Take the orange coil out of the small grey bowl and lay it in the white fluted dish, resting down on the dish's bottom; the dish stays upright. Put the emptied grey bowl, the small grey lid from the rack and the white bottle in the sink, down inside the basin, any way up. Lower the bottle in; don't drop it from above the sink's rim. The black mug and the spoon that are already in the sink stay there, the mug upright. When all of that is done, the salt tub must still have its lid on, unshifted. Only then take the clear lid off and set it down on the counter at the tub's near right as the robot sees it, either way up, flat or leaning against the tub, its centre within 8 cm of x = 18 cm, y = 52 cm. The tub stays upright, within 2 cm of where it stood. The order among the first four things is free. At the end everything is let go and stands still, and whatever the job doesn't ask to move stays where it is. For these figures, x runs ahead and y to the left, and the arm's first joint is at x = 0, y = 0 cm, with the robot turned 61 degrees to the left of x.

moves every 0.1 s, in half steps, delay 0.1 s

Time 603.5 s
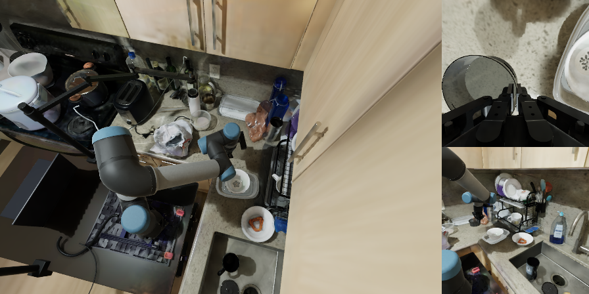C563 R514764375497599512514512402004

R531494353500548497496
R531494353500548497496
R531494353500548500496
R531494353500550500496
R532494354500550500496
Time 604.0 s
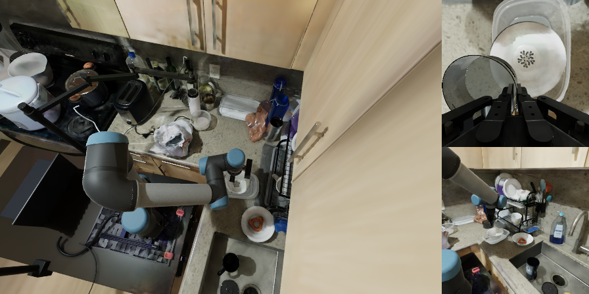C563 R520763342502599512477512403004

R532496354501550498496
R534496353501548498496
R532496351501548498496
R535498354498546499496
R537500355498544499496
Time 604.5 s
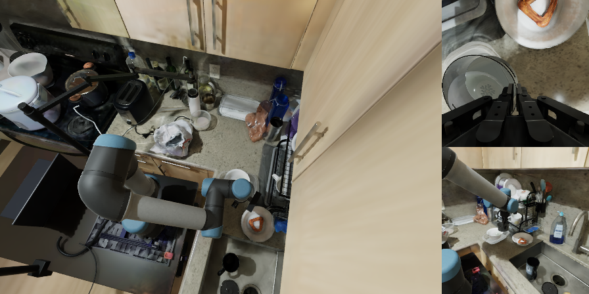C563 R528763309506599510443512419004

R541504356498540499496
R544506355501536498496
R548512356501532498496
R552514359500530500496
R556518359500526500496
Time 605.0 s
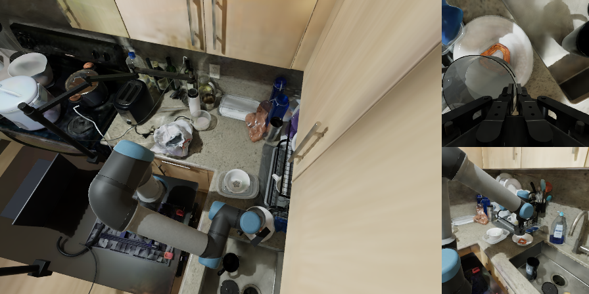C563 R537765277509599508422512438004

R559518362500524500496
R559522362501520498496
R561524363498520499496
R555542374498518499496
R551560386498516499496
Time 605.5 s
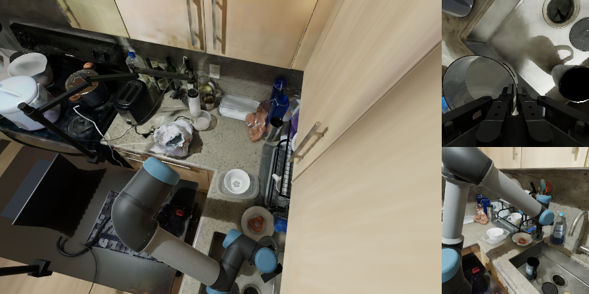C563 R549770247510599506413512453004

R535588421501510498496
R524604448500506500496
R510616480
R504618491
R501618498
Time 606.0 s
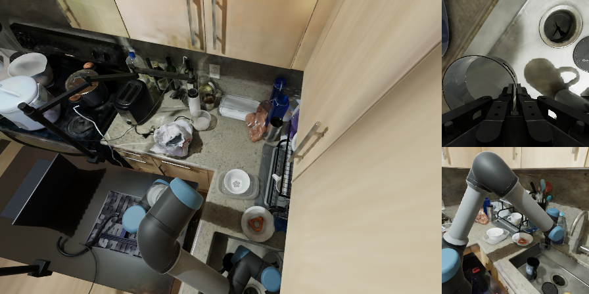C563 R556791233511599505410512458004

R500618500
R500618500
R498618499
R500602500
R499584502
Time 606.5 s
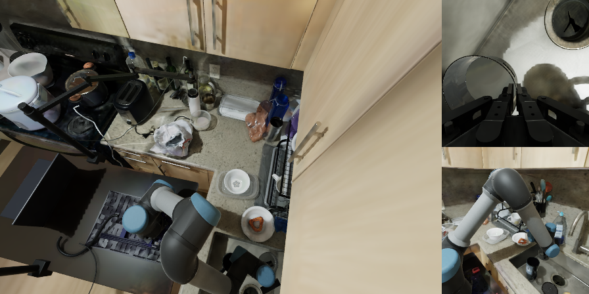C563 R556817233511599505410512458004

R500554500
R501538498
R501516498
R503506500
R503500500
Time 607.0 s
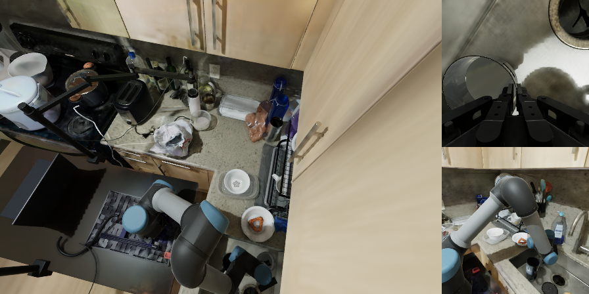C563 R555828233510599505410511458004

R504498498
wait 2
R501498498501500498526
R501498498501500498526
R501498498500500500526
R500498500500500500515
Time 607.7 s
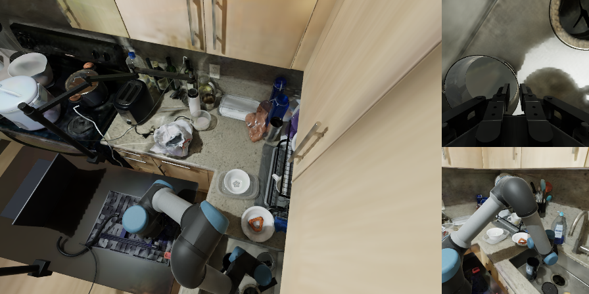C563 R556827233511599505410512459021

hold
hold
hold
hold
R500470500
R500440500
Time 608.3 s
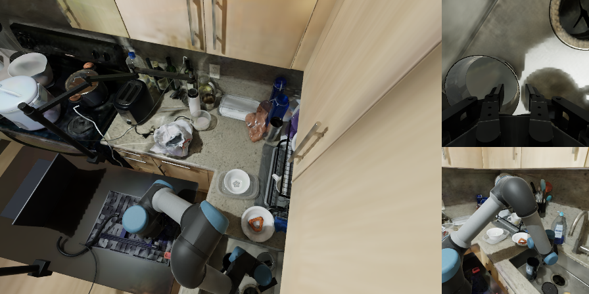C563 R556827233511599505410512459030

R495396504
R488378506
R479360512
R475356514
R471356526498494499500
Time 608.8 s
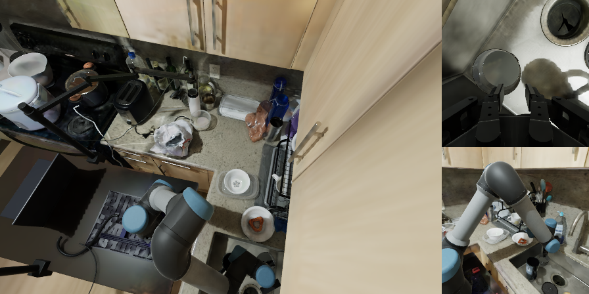C563 R554803234511599505410512459030

R469360534498490499500
R462376564495474496500
R457388583494462495500
R453412612493446492507
R454428623493438492507
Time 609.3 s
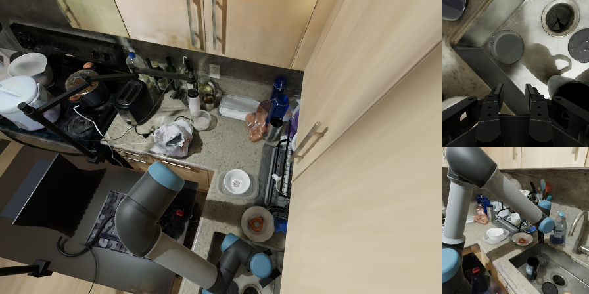C563 R546774246513599504419513443030

R453444635492432491511
R453448635490432490500
R453450635490432490508
R453450635492432491500
R453452635492430491507
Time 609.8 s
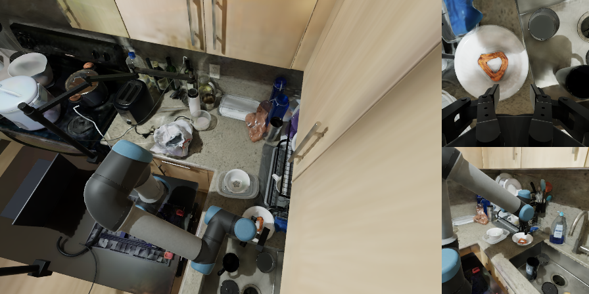C563 R536760275518598505459512410043

R452452637492430491500
R452452637493430490508
R451452638493432490505
R451456638498434489508
R450460640500434490500
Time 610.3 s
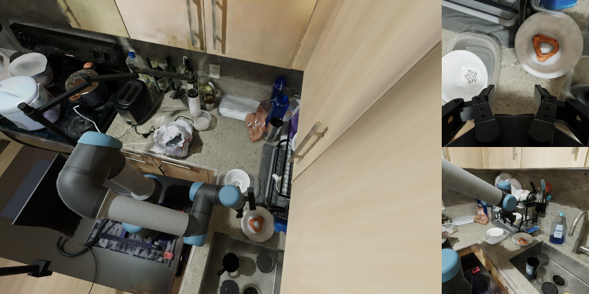C563 R525749305522597510512507401053

R450464640506434489507
R448466641506436489500
R448468641511438488507
R447470643513438490500
R447472643518438489506
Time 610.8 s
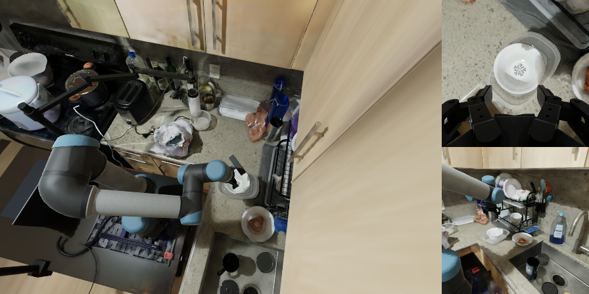C563 R514741337522594525558508419062

R447474643518440489500
R447478643523440490506
R449480644524442491500
R448480646528442493507
R448480646528442493500
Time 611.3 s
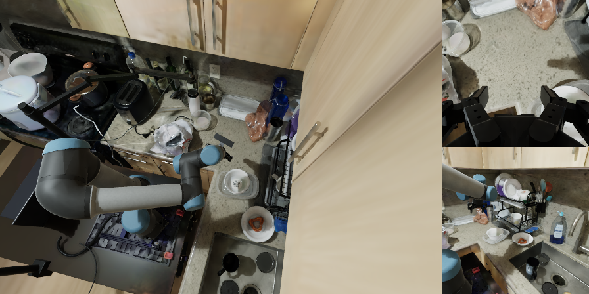C563 R502735369512586549589513456070

R447480643529442492506
R447482643527442490500
R447482643527442490506
R447482643526442492500
R447486643526444492506
